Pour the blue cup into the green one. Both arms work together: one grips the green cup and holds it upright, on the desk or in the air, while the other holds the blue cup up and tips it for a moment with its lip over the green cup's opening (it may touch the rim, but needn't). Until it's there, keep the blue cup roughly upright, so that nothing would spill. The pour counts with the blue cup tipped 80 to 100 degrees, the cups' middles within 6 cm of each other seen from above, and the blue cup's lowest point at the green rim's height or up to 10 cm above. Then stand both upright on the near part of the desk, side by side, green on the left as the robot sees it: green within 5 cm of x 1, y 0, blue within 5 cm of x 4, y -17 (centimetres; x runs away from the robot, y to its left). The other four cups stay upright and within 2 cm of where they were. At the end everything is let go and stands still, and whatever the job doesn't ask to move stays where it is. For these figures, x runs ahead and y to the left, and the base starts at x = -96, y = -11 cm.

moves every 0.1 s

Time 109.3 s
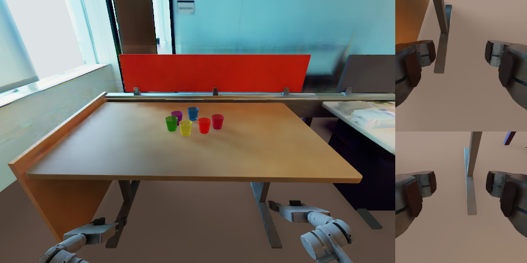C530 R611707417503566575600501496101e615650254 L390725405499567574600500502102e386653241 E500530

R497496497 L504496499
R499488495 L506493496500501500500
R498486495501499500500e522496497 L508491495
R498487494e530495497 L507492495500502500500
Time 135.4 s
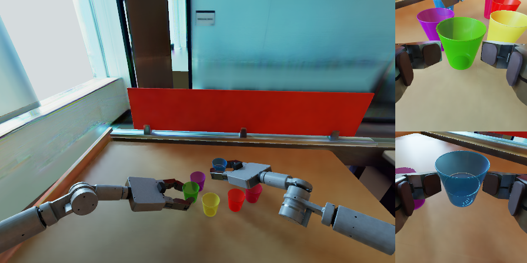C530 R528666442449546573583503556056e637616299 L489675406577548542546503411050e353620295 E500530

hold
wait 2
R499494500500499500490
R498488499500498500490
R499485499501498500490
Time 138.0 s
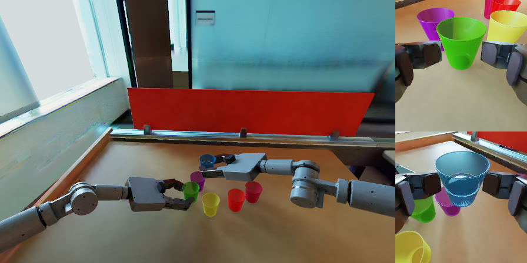C530 R510649427432546557566503575057e646590309 L489675406577548542546503411050e353620295 E500530

R491497492500497500490
R490496492
R490497491500498500490
R489497491e498495503
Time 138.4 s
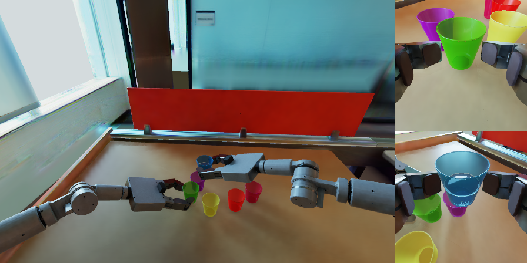C530 R507648425430546555563503577057e646589309 L489675406577548542546503411050e353620295 E500530

R490498491500498499490
R490500491504498497490
R489500491507499496490
R488502489507500495490
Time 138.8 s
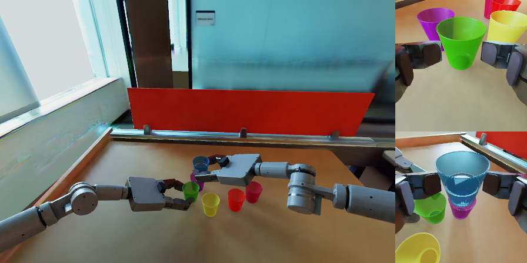C530 R503648421432546557562494578057e644595308 L489675406577548542546503411050e353620295 E500530

R489501490507500495490
R491501492511500494490
R494503494514500491490
R495502493514500490490
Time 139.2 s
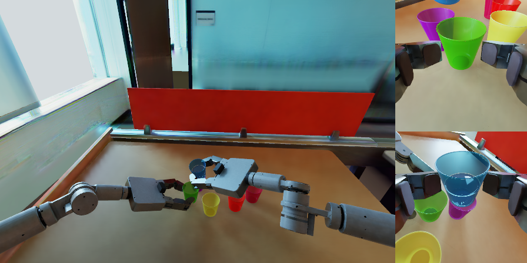C530 R500649418437542565560472575057e640608303 L489675406577548542546503411050e353620295 E500530

R495498494515500491490
R495496494515499491490
R496498494514500490490e493512494
R496497495514500490490e493509496
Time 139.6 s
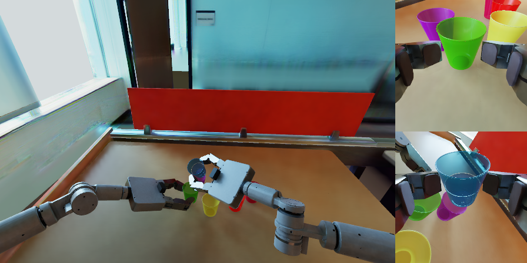C530 R499646417443535575554447566057e636616299 L489675406577548542546503411050e353620295 E500530

R495497494515499490490
R496497495515500490490
R497498495515500490490
R497498495515500490490e494505497
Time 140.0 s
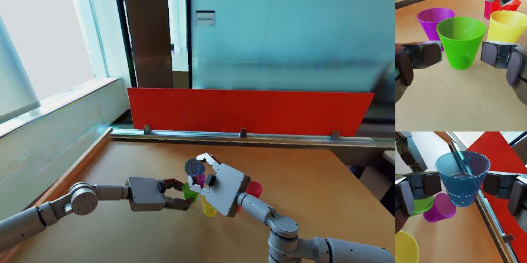C530 R497644414448525581543426551057e632622296 L489675406577548542546503411050e353620295 E500530

R497499495514500490490e495501501
R497499496508500494490
R498498498507500495490
R498496498510500493490
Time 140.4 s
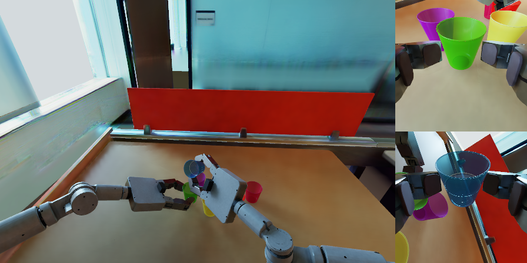C530 R496642414450517585535414538057e630623295 L489675406577548542546503411050e353620295 E500530

R499498497509500494490
R498499497509500494490
R499499498509500494490
R498499498508500495490e498498503
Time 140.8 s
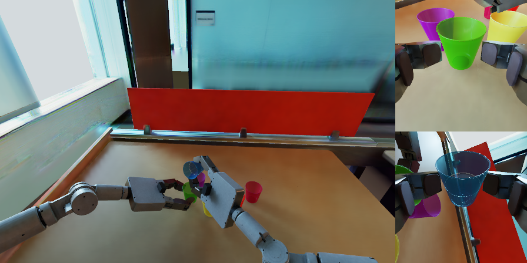C530 R496642412451510587526407526057e629625294 L489675406577548542546503411050e353620295 E500530

R499499499506500495490e498497504
R498498498506500495490
R499497499506500496490
R498499498506500496490
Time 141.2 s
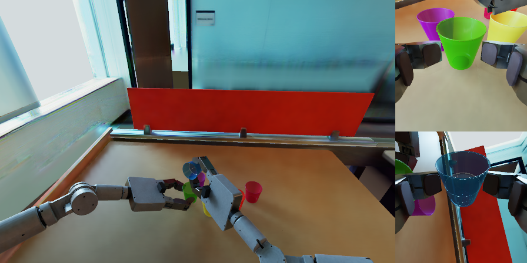C530 R495641412452506588521404517057e628625295 L489675406577548542546503411050e353620295 E500530

R499499498506500496490
R499499498506500496490
R499499499504500498490
R499499499503500498490
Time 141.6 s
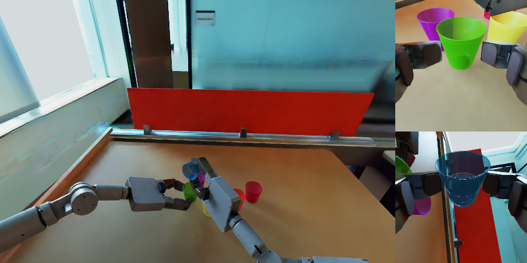C530 R495640411452500588516402509057e626625295 L489675406577548542546503411050e353620295 E500530

R499498499505500496490
R499498499506500496490
R499498499506500496490
R499499499506500496490
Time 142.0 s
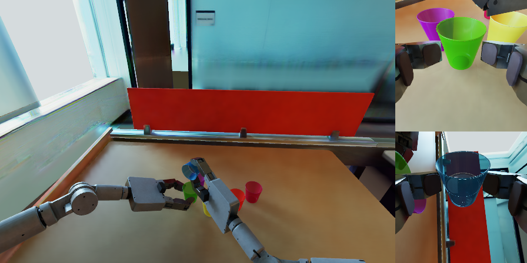C530 R495640411452496588509400500057e625626295 L489675406577548542546503411050e353620295 E500530

R499499499504500497490
hold
hold
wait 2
R501501501493500505490
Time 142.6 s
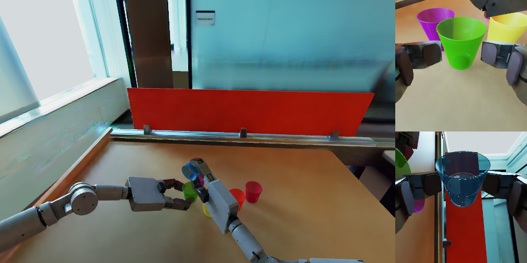C530 R495640411452495588508400498057e625626295 L489675406577548542546503411050e353620295 E500530

R501503502487500509490
R502502503486500510490
R503502503486500510490
R502501502486500509490
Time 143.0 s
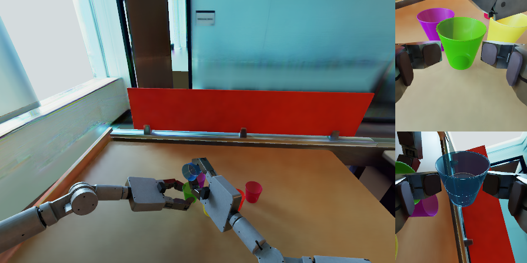C530 R495643411452508587523405522057e627625295 L489675406577548542546503411050e353620295 E500530

R502502503486500509490
R502501503486500510490
R503501503486500510490
R502501503486500510490
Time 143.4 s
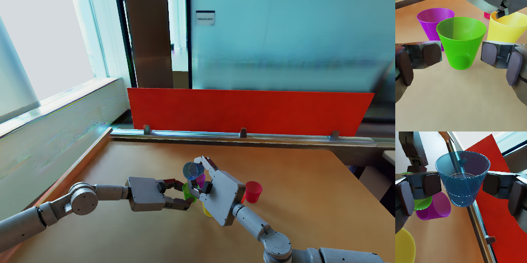C530 R496644412450520584537417542057e630623296 L489675406577548542546503411050e353620295 E500530

R502501503486500509490e509485510
R502501503486500509490e510483511
R503500504486500510490
R503500504486500510490
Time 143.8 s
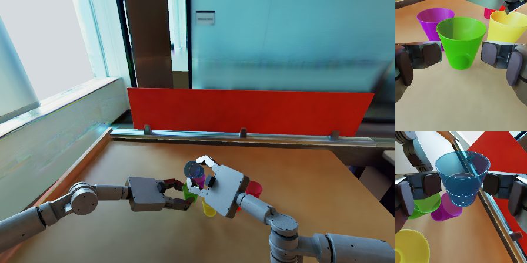C530 R496646413446531578548435559057e634617300 L489675406577548542546503411050e353620295 E500530

R503501504486500509490
R506500499486500509490 L499498499
R511499495486500510490e516490498 L499497498
R512499493486500510490e517492496 L498497496
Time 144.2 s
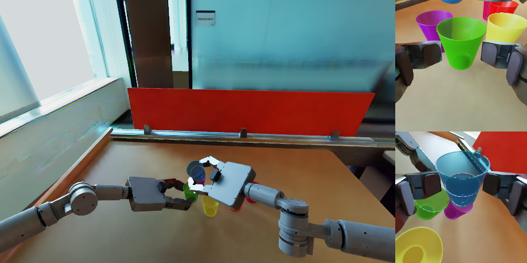C530 R499647412441539570556458571057e640611301 L489674405578547542546503411050e353621294 E500530

R512499493485501510490 L497496494
R511500492485500510490 L497496493
R512499493486500510490 L497497493
R513500493486501509490 L497497493
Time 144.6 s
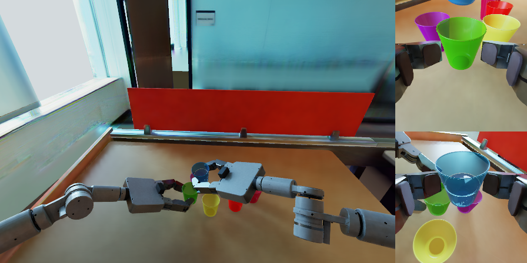C530 R503647408434544561561484577057e648604300 L488672402578547542546503411050e350621292 E500530

R512500493486500509490e516484498 L497498493
R512500493490500506490e514492494 L497498493
R512500493495501504490 L497498493
R511500492497500503490 L496498493
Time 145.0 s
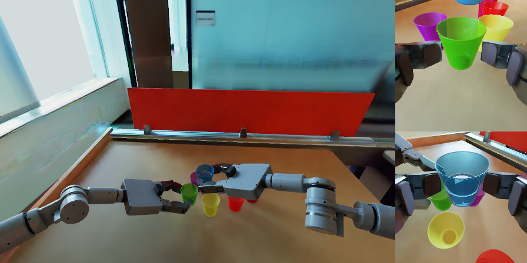C530 R508647405430545555562500578057e654601298 L487671399578547542546503411050e348621290 E500530

R511502492496500502490 L497499492
R512501492 L497499492
R511501491 L497499492500501500490
R510502491 L497499492e492493501
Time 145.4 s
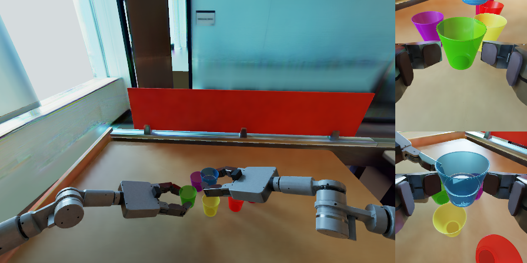C530 R512648401430546554562503578057e658599295 L485671395578547541545503411050e346621288 E500530

R510502491 L497498493500502500490
R511502491 L498500492
R511502491 L499498494500502500490
R511502491 L500499492
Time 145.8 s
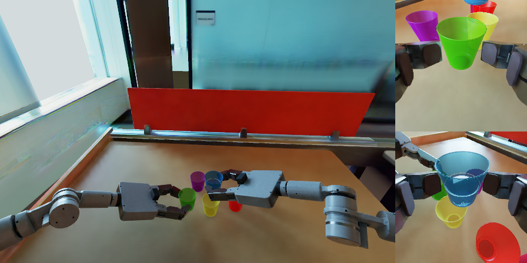C530 R516649397430546554562503578057e662599291 L485671392579547539542503409050e343618288 E500530

R510502491 L500498492500502500490
R510502491500499500490 L500498492
R511502490 L501500493500502500490
R512502491 L502499493500503500490
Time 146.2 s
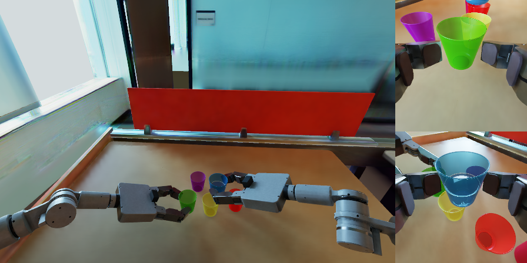C530 R521649393429546553561503579057e667598286 L486670388581547536539503408050e341617288 E500530

R510501492 L501499493500503500490
R510502491 L502499493500503500490
R511502491 L502499494
R511502491 L503499494500502500490
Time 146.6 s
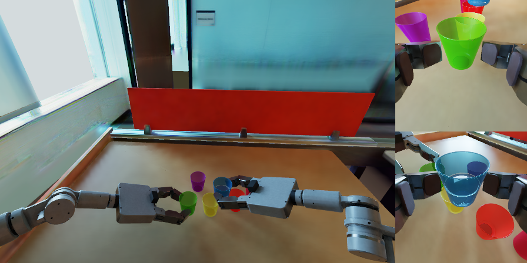C530 R525650389429546553561503579057e670599281 L486670386582547533536503407050e341615289 E500530

R511501491 L503500493500503500490
R511502491e504514482 L503499494500503500490
R510502490e498527477 L505499494500503500490
R510501490 L505499494500503500490e505499501
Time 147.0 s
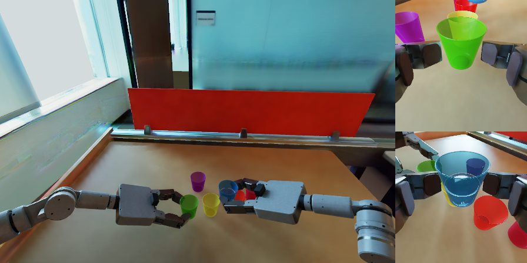C530 R530652385429546553561502579057e671604273 L487671383583548529531504405050e341615290 E500530

R507500490 L504499494e506496499
R510503489499499500490e509479489 L504497494500502500490
R511502490e511474490 L505499493500503500490
R512502491 L505498494499503500490
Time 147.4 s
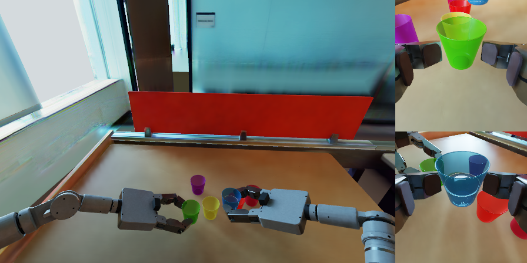C530 R533658381428546552560503580057e674605268 L489677380584548526528504404050e344618289 E500530

R510502490 L505498494499503500490
R511502491 L505498495500502500490
R511503491 L505498495500502500490
R511504490 L505499494500503500490
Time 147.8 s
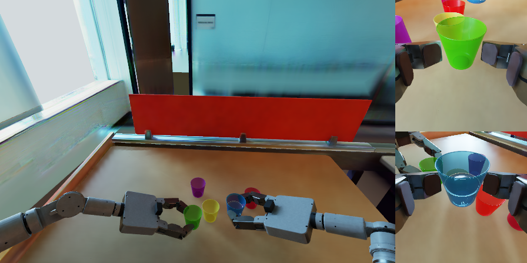C530 R538663377428546553561503579057e677604263 L491682377585548522523504403050e346619290 E500530

R510503490e509480493 L505499494
R510505491e509481495 L505498494500502500490
R511508491 L505499493500503500490
R510508492 L505499494
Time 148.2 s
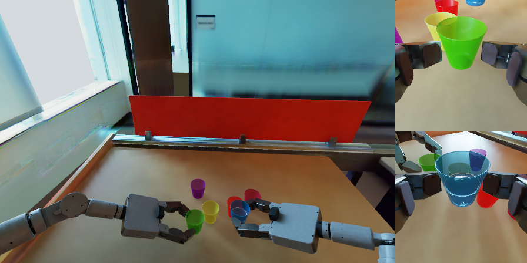C530 R542668373428546552560503580057e680600260 L493684374585548519520504402049e348620290 E500530

R509507493500499500490 L505499495500502500490
R508509493 L505500494
R508511495 L505499494500502500490
R506512495 L505500493
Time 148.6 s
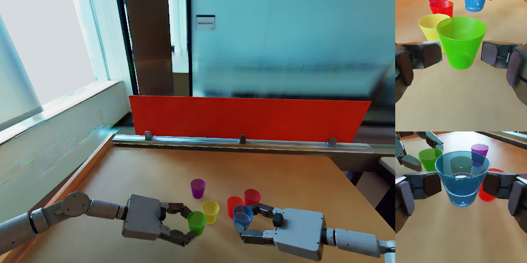C530 R544672370428546552559503580057e681599257 L495684372586548517517504402049e349621291 E500530

R505512494 L505499494500502500490
R504512496 L505500494
R503513497 L505500495
R502513498 L505501493
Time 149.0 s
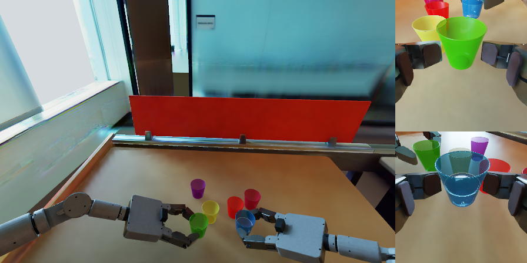C530 R547678369428546552560503580057e681601255 L498684370586548516516504401049e349621291 E500530

R502513498 L505500493
R501513498 L505501493e503507496
R500514499 L504503493e503509495
R500514499 L505502494
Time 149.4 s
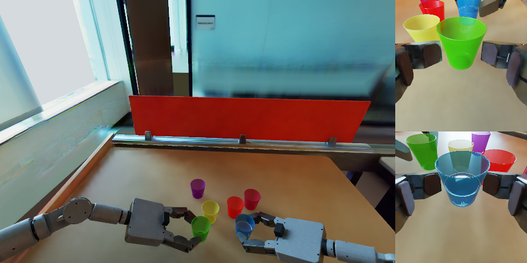C530 R547683368428546552560503580057e679603255 L499685367586548516516504401049e350623289 E500530

R500513499 L505502494
R499511499 L504505495
R499509500 L502508497
R500507500500499500490 L501507498
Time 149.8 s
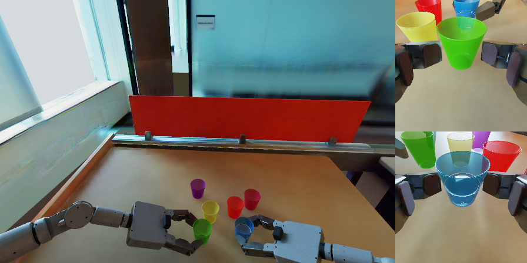C530 R547688368428546552559503580057e678606254 L501687365586548516516504401049e351624288 E500530

R500507500 L500506499
R501504500500500500540e498506496 L499503500500500500540
R501500499500500500540e499506493 L498500500500500500540e502505498
R503501498501499500537 L498499500500500500540e501504497
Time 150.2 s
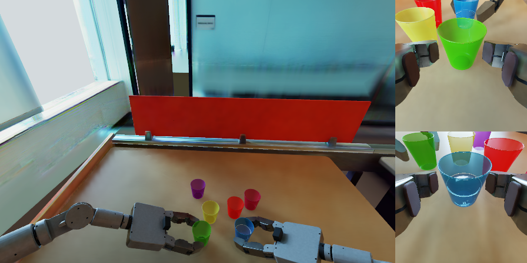C530 R547689368427546551559503581093e678606254 L500688365586548516516504401087e351626287 E500530

R503501498501499499515 L498500500500500500521
R502501498 L498500500500500500507
R502499498 L497499499
R503497498 L496497499
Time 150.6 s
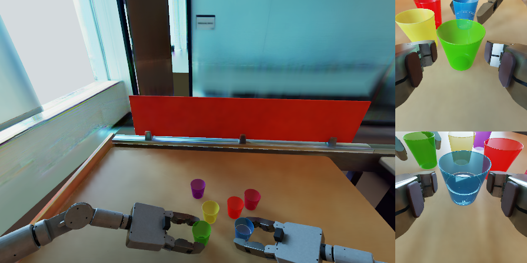C530 R548689367427546551559503581101e678606253 L500688365586548515516504401100e351626287 E500530

R504495497 L496495499
R505491497 L494491499
R507489496 L493488499
R507488496 L493488500
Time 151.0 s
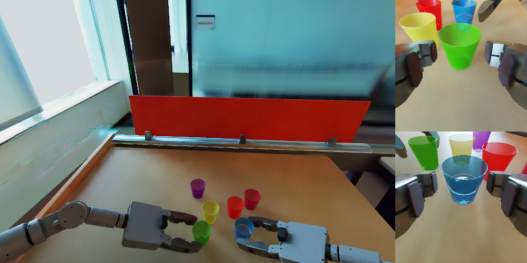C530 R550685366427546551559503581101e680603252 L498684364586548515515504401100e348624286 E500530

R507489496 L493489499
R507488496 L493488499
R507488496 L492488499
R507488497e505493492 L492488500
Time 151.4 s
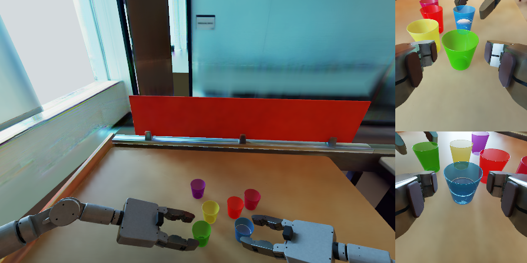C530 R552680364427546551559503581101e683598250 L495679363586548515515504401100e345622286 E500530

R506489496e505494492 L492488500
R506489496 L493488499
R507488496 L493488499
R507488496 L492488499e489487504
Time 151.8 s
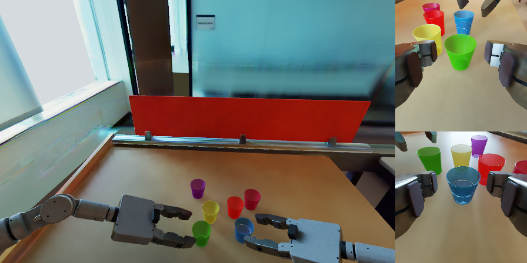C530 R555676362427546551559503581101e685595247 L491674363586548515515504401100e342619286 E500530

R506488496 L493488499e488487504
R504493498 L495494500
R502499500 L499498500
hold
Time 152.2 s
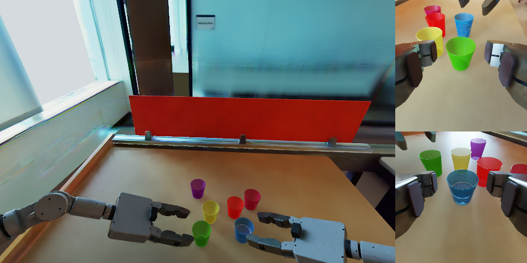C530 R556673362427546551559503581101e686592246 L490672363586548515515504401100e339616286 E500530

hold
hold
hold
hold
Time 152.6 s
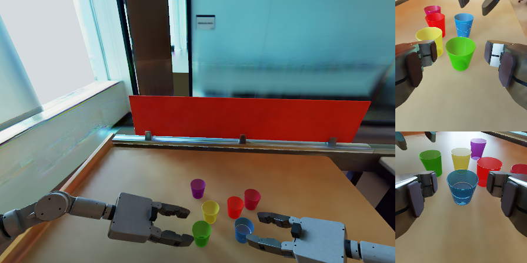C530 R556673362427546551559503581101e686592246 L490672363586548515515504401100e339616286 E500530

hold
hold
hold
hold
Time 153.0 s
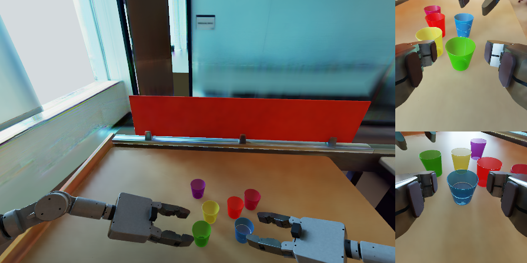C530 R556673362427546551559503581101e686592246 L490672363586548515515503401100e339616286 E500530

hold
hold
hold
hold
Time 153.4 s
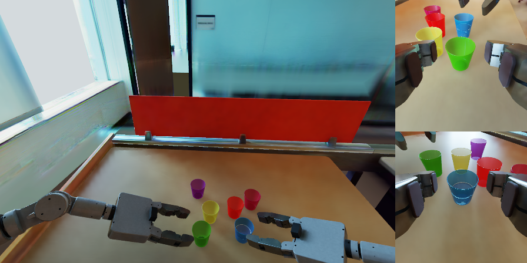C530 R556673362427546551559503581101e686592246 L490672363586548515515503401100e339616286 E500530

done
